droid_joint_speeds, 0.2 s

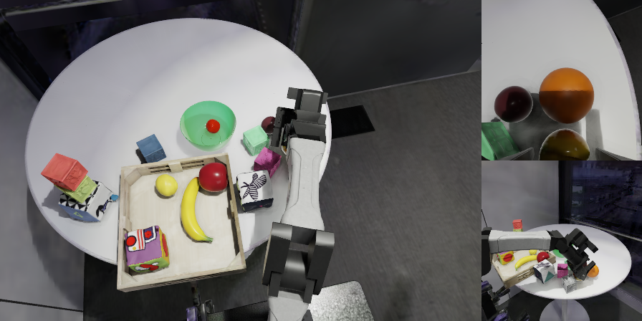R joints -25 145 135 -42 -2 1, 553 -247 39, 58 -23 -78, -41 -91 -4, 74. Camera 150 1 766, 47 -12 -88, -25 -97 0

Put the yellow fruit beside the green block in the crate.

[0.00, 0.02, 0.04, -0.02, 0.00, 0.00, 0.00]
